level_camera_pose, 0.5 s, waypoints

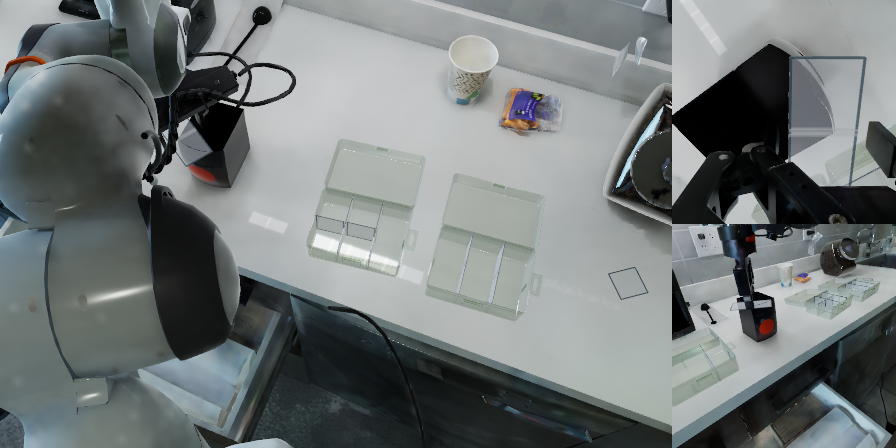R -253 829 589, 0 100 0, -81 0 -59, 64. Camera 962, 0 89 45, 100 0 0
R437707397500600500419500441064

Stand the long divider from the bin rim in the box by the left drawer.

R432701393534591525427543446030
